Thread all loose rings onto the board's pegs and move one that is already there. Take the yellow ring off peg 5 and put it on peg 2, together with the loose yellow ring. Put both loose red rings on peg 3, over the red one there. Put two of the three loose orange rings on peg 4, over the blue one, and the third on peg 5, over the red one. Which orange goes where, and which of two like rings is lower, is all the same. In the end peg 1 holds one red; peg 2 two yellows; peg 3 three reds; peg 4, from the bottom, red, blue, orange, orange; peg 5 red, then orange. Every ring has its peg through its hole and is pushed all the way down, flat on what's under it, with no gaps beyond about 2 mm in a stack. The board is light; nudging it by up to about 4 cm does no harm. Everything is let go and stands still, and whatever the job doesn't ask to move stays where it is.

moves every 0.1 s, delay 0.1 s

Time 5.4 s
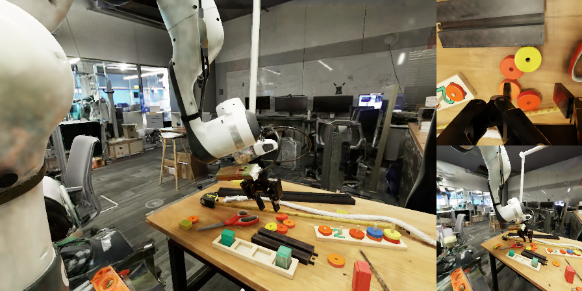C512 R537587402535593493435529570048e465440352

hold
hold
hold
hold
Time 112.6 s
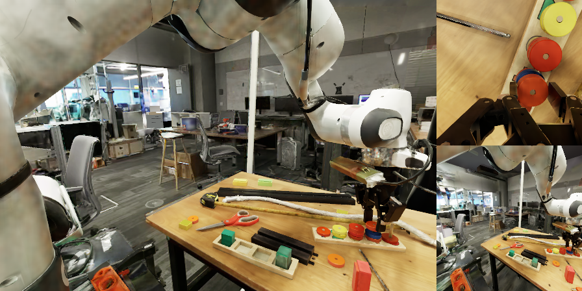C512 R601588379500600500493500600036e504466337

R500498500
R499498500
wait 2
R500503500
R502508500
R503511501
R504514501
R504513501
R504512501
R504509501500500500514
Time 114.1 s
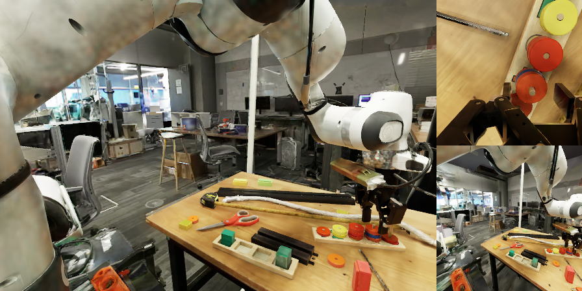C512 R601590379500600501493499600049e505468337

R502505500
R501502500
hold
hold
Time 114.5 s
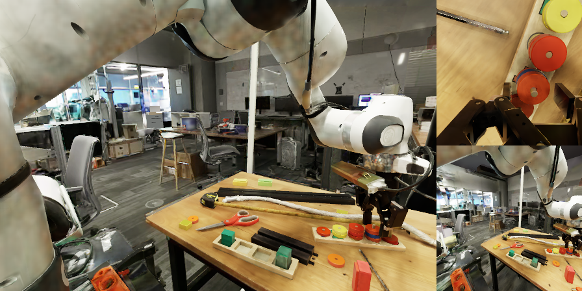C512 R602592379500600500493500600049e505470337

hold
hold
R498493499
R498486499
R498479499
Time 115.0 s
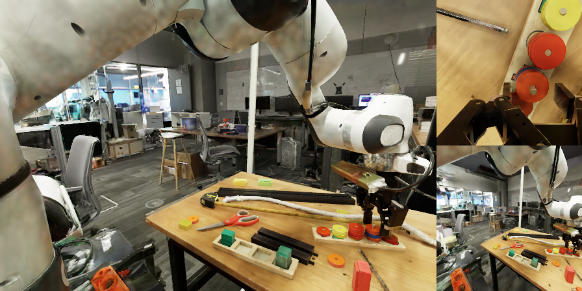C512 R603591380501600501493499600049e505469337

R497472499
R492470496
R488469493
R475475485
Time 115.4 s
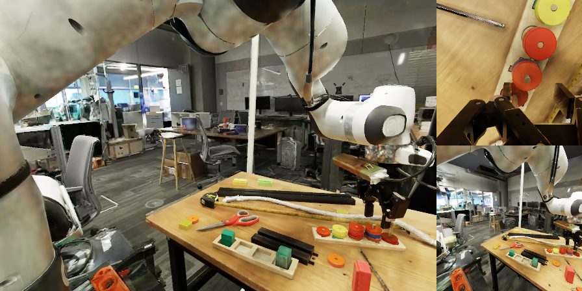C512 R603584381501600502493499600049e504466337

R462480479
R451486473
R445489472
R444491472
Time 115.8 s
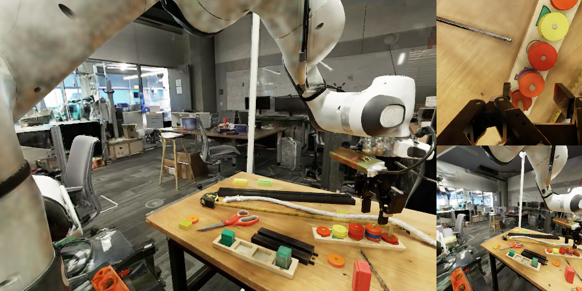C512 R596581376499600501493499600049e500458335

R444494472
R445495472
R457495478
R461498480
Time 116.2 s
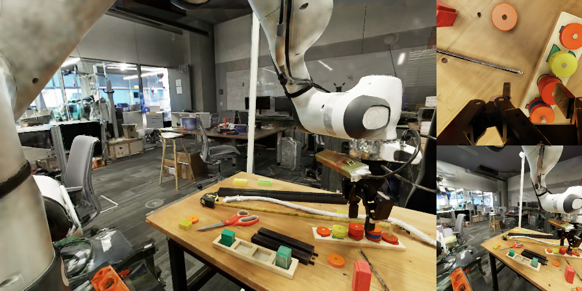C512 R585582371498600501493499600049e496449333

R466500482
R468503484
R473502486
R477503489
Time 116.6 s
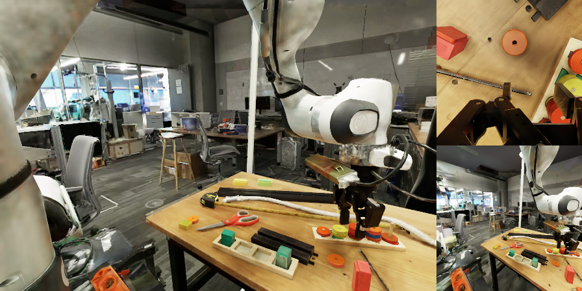C512 R577584367498600500493500600049e493445332

R481502491
R483502493
R485502494
R485502495
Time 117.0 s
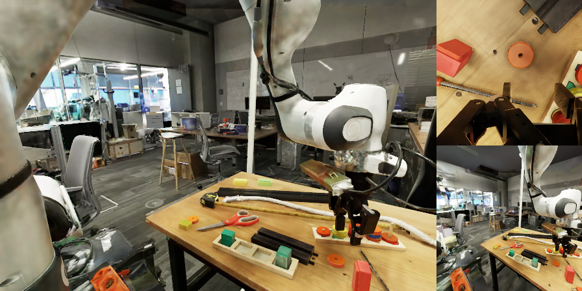C512 R574586365498600500493500600049e492444332

R486502495
R486502495
R488500496
R490498497
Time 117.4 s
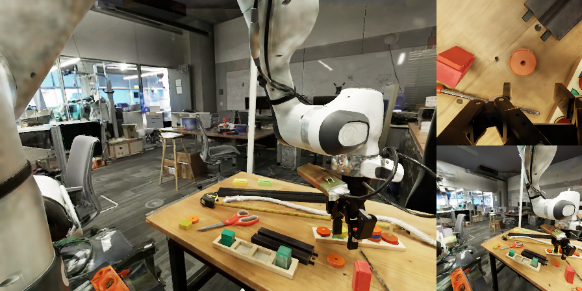C512 R572588364498600500493500600049e492444332

R492496498
R493495498
R493495498
R494496498
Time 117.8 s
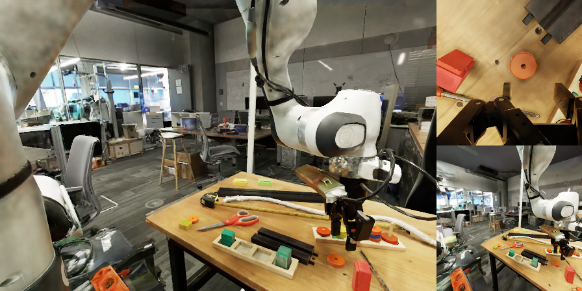C512 R570588364499600501493499600049e492444331

R497497498
R499498498
R501500498
R502501499
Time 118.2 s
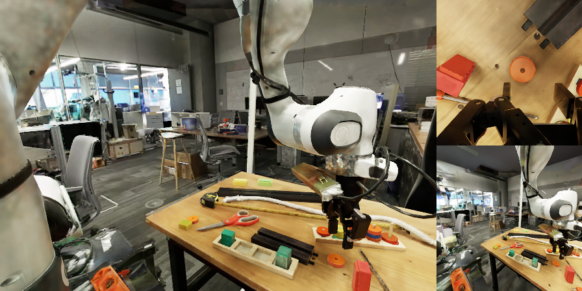C512 R569587364500600501493499600049e490442331

R502501499
R502501500
R502502501
R502502501
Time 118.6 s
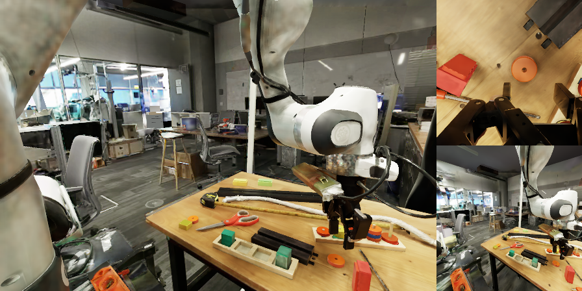C512 R569587364500600501493499600049e490442331

R502502501
R502502501
R502502501
R502503500499492500500
R502503500499484500500
R501504500499477500500
R501505499500474500500
R501508499500477500500
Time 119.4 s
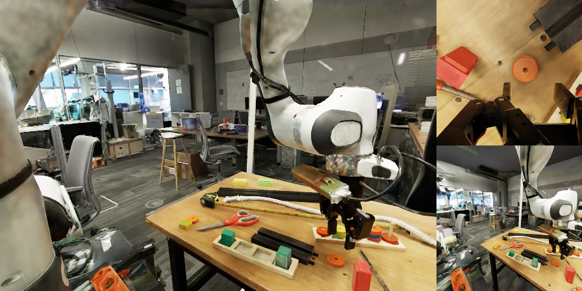C512 R569587364500600500475500597049e491442331

R501511498500482500500
R500517497500489500500
R499520498500493500500
R498521499500496500500
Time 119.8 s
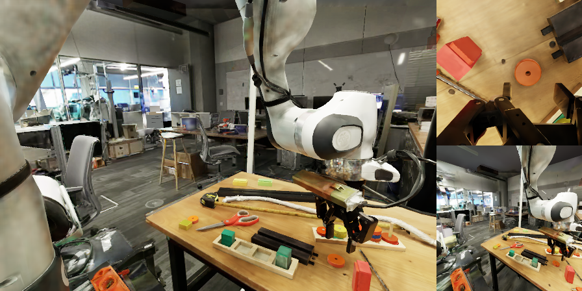C512 R569590363500600500462500593049e492443330

R499517500
R500514500
R501512500
R501511500
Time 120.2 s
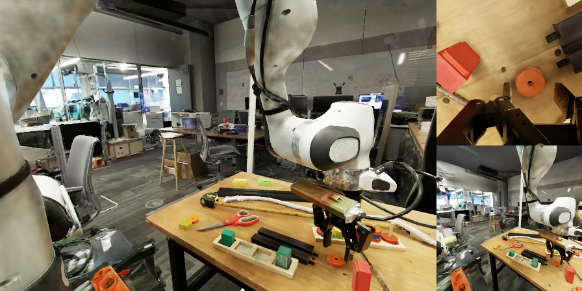C512 R567595362499600500460500592049e494446331

R501508501
R501509501
R501509501
R501510500
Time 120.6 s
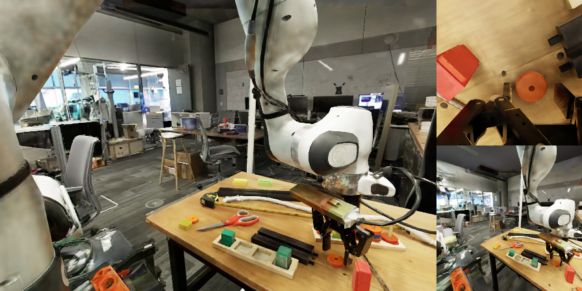C512 R567597362499600499460500592049e495447332

R501508500
R501506501
R502504502
R502502502
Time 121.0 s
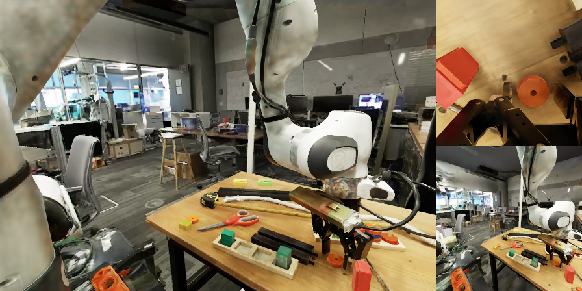C512 R567599362499600499460501592049e495448332

R502502502
R502502501
R502501501
R502501501
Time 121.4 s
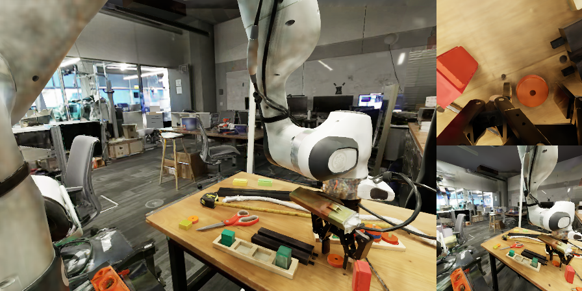C512 R567599362500600500459500591049e496448331

hold
hold
hold
hold
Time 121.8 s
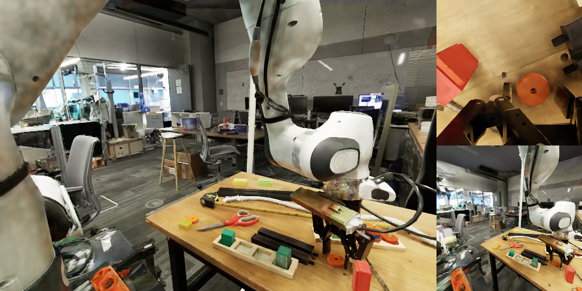C512 R567599362500600500459500591049e496448330

hold
hold
R499500500500500500460
R499500500500500500460
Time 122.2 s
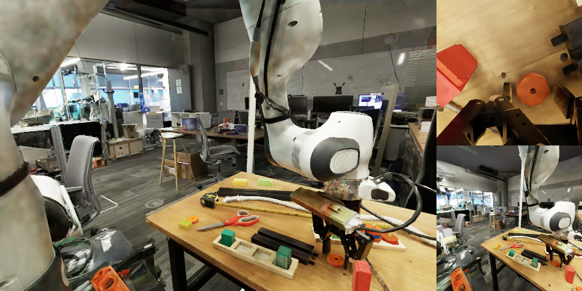C512 R567599362500600500459500591047e497449330

R499500500500500500460
R499500500500500500463
R499500500500500500465
R499500500500500500465
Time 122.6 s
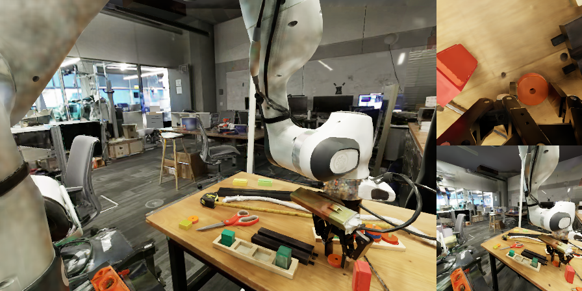C512 R567599362500600500459500591036e496448330

R499500499500500500465
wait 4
R496495498
R492491496
R490485495
R487478493
R489459495500504500490
R492442496500507500490
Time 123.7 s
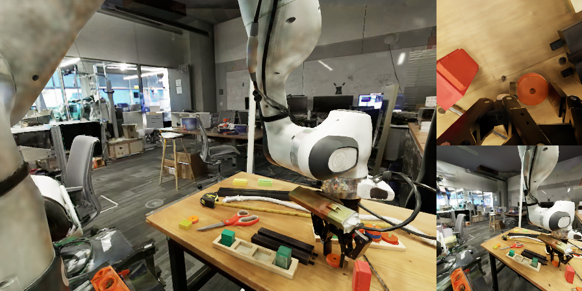C512 R566597362500600500460500592036e494445329

R499437499500509500490
R503438501499509501490
R513453506499509502490
R522468511499510502490
